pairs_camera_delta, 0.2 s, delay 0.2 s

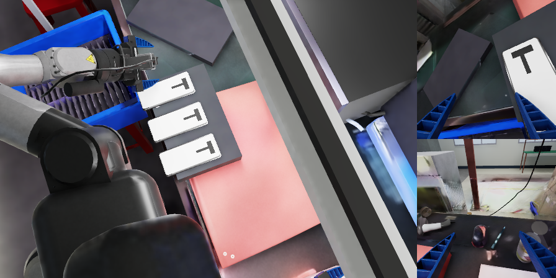R 353 346 849, 83 -37 41, 49 84 -24, 102. L -171 -227 1117, 58 -19 79, 14 98 14, 95. Camera 1158, 0 -29 -96

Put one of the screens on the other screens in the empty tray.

L: position x=+16 y=+72 z=+10 rotation rx=-19.2 ry=+14.4 rz=-13.8 grip=-2
